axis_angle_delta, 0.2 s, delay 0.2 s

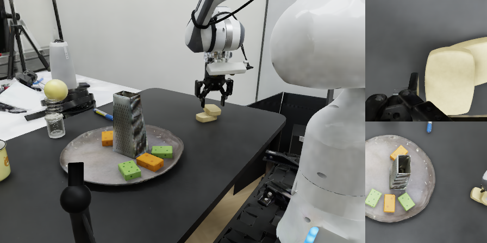R 472 -463 52, 1 1 -100, 63 78 1, 76. Camera -17 438 427, 52 -75 -40, -82 -57 1

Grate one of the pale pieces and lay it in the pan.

position: 0.2 -0.6 -1.1; rotation: -0.33 0.40 0.85 1.1; gripper: 7.6
